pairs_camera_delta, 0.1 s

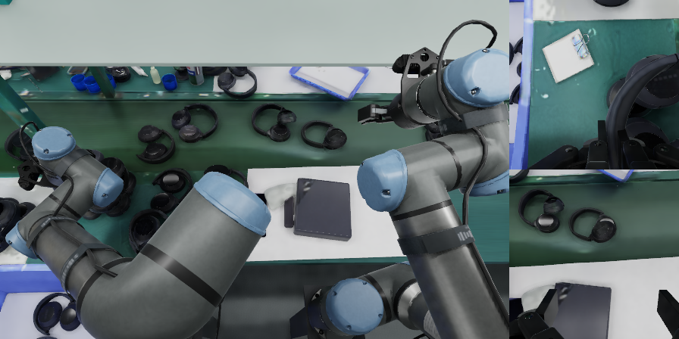R 301 -114 688, 0 2 100, 100 3 0, 88. L -523 93 856, -34 49 80, -1 -86 52, 10. Camera 952, 1 -52 -85

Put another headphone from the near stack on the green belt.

L: position x=+4 y=-2 z=-7 rotation rx=+0.0 ry=-0.2 rz=+0.2 grip=-10
